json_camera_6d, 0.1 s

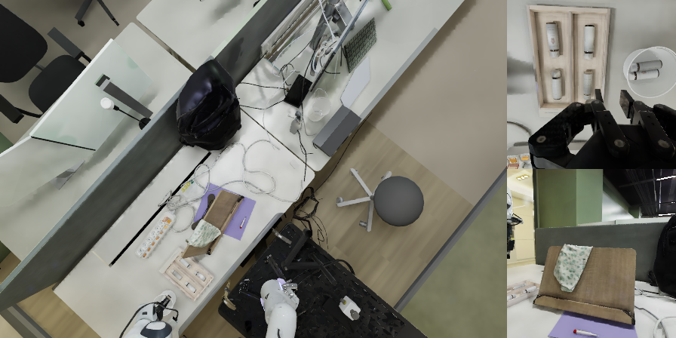R -451 680 1061, 1 7 100, -64 77 -5, 31. Camera 1295, 0 -7 -100
{"arm": {"position": [-0.451, 0.680, 1.061], "rotation": [0.767, 0.640, -0.052, -0.642, 0.765, -0.047], "gripper": 0.031}}

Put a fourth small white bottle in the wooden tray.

{"arm": {"position": [-0.449, 0.680, 1.061], "rotation": [0.767, 0.640, -0.051, -0.642, 0.765, -0.046], "gripper": 0.036}}
